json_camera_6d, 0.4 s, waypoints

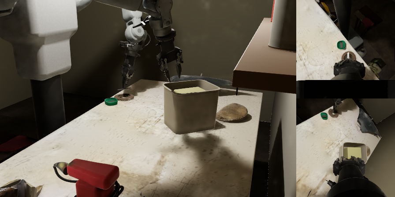R 99 -79 1102, 22 78 59, 88 -41 21, 42. L -127 -58 1520, -23 95 19, -51 -29 81, 8. Camera 505, 0 -94 -33
{"right": {"position": [0.099, -0.079, 1.102], "rotation": [-0.410, -0.471, 0.781, 0.885, -0.414, 0.215], "gripper": 0.042}, "left": {"position": [-0.127, -0.058, 1.520], "rotation": [-0.831, -0.090, -0.549, -0.507, -0.286, 0.813], "gripper": 0.008}}

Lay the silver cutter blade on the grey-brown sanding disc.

{"right": {"position": [0.099, -0.079, 1.101], "rotation": [-0.410, -0.470, 0.781, 0.884, -0.414, 0.216], "gripper": 0.042}, "left": {"position": [-0.128, -0.034, 1.532], "rotation": [-0.831, -0.092, -0.548, -0.505, -0.285, 0.814], "gripper": 0.000}}
